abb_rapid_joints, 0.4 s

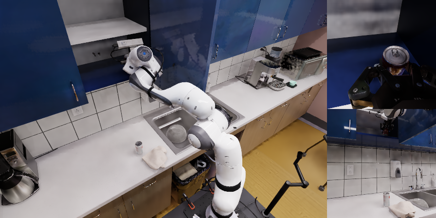R joints 24 15 -17 -68 -21 140 -154, 793 102 710, 87 -14 -47, -16 -99 0, 58. Camera -216 533 1200, 65 -44 -62, -56 -83 0
MoveAbsJ [24.5,14.5,-16.6,-67.7,-21.1,139.6,-153.8], vmax, fine, tool0;
g_MoveTo 58.4;

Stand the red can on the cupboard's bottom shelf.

MoveAbsJ [24.1,14.8,-16.0,-67.6,-22.1,139.3,-152.6], vmax, fine, tool0;
g_MoveTo 24.8;
